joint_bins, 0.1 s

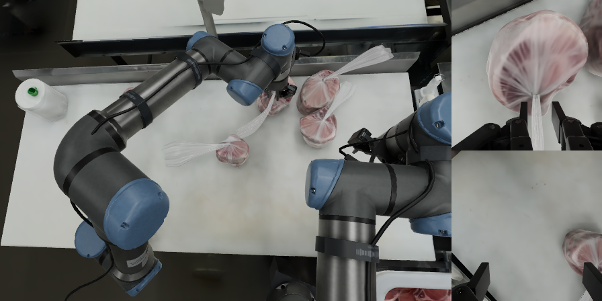R joints -76 -81 -102 -88 90 -150, 443 -328 300, -1 0 -100, 28 96 -1, 87. L joints -108 -121 -81 -68 90 -17, 610 -31 116, 0 0 -100, -3 -100 0, 26. Camera 230 -133 1004, 16 20 -97, 36 -92 -13

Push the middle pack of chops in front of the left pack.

128 128 128 128 128 128 255 128 132 128 124 128 128 75
